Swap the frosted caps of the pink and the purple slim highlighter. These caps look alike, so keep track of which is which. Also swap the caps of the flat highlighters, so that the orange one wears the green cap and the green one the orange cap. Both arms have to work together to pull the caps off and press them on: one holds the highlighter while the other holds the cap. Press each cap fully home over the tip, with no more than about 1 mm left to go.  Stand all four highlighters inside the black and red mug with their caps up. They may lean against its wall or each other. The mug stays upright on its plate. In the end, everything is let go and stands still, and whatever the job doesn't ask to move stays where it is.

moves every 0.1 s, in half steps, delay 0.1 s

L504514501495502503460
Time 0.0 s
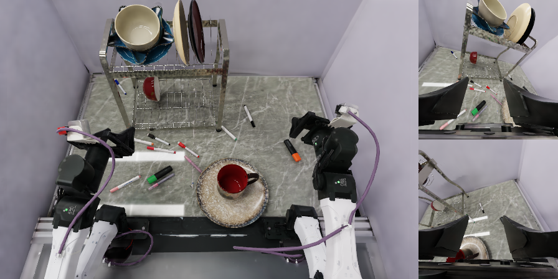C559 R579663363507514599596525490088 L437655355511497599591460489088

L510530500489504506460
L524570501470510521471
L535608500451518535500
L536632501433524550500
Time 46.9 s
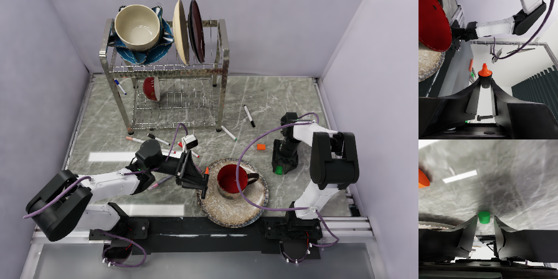C559 R574736354501600500598499480043 L503681319598503479504400504026

R498504500500500500460
R500504500500500500469
R500504500500500500475
R500504500500500500475
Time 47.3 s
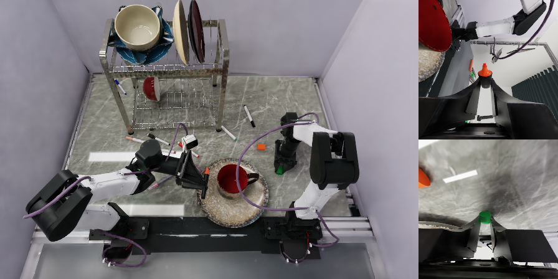C559 R574736354500600500598500480025 L503681319598503479504400504026

R500504500500500500475
R500488500 L501496518500482500490
R500472500 L501492537502466500490
R490428500511506508490 L501488559502458500490
R479384504521512516490 L504486578500458502490
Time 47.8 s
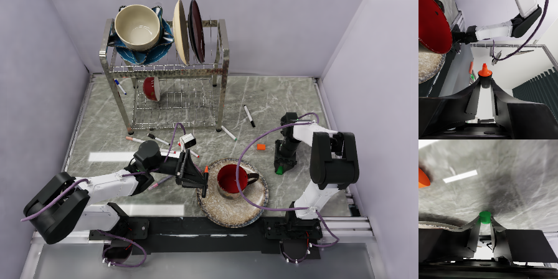C559 R574736354500600499598500480025 L503678321599502488502400502026

R451346511542522534490 L503498568495470505490
R430330517555528551490 L504504552493480505490
R406340511556528572490 L506502534495488503490
R391354504551526587490 L505502525497492504490
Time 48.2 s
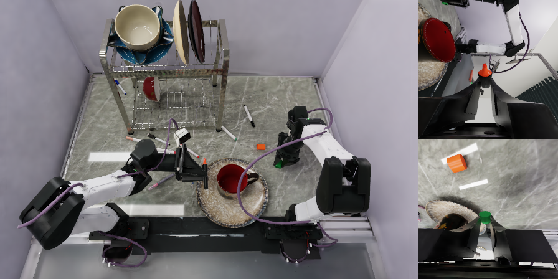C559 R566714355483595525594523475025 L503678326600502498502400503026

R384372498540516599490 L504500523498494502490
R378380499534506608490 L504498521498494502490
R368382508529490613490 L503498517
R361378512529478615490 L502498511
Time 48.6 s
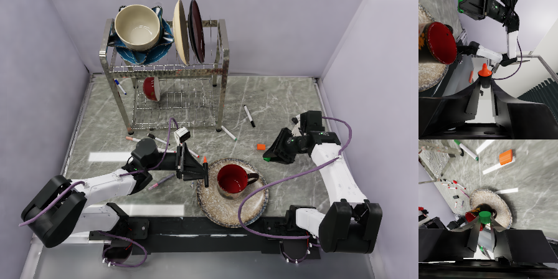C559 R550700353447574542571565475025 L504678328600503500503400504026

R348384510525462613490 L501500506
R338386506524450610490
R329392500522440600490
R329398500519434591490
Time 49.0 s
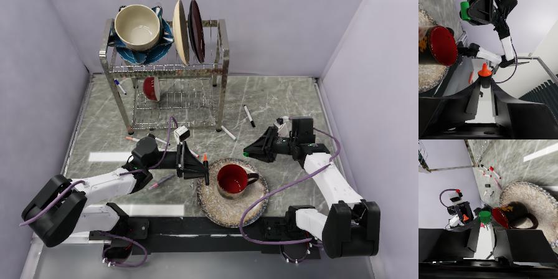C559 R530693353415539534536592484025 L504678329600503501503400504026

R326404495520434577490
R317412486519434569490
R339422478520446555490
R368426477522460543490
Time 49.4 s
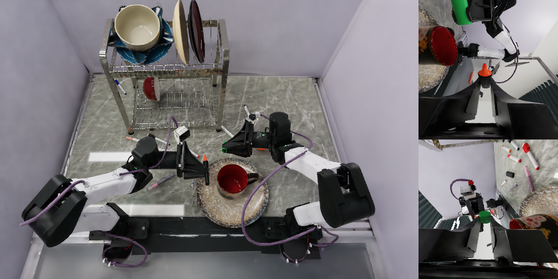C559 R509691354402517512516598486025 L504678329600503501503400504026

R419420489526478533490
R470410509531496528490
R496420522528504522490
R498438520523504517490
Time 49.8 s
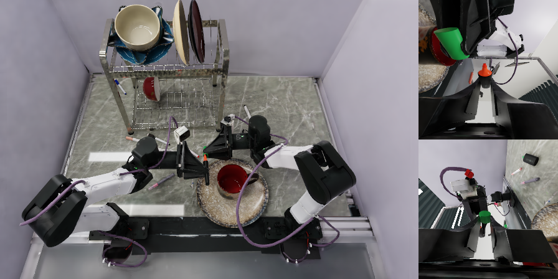C559 R499688350400507501507599490025 L504679329600503501503400504026

R499446518520504512490
R499450518520504512490
R501456516519504510490
R502468511513502507490
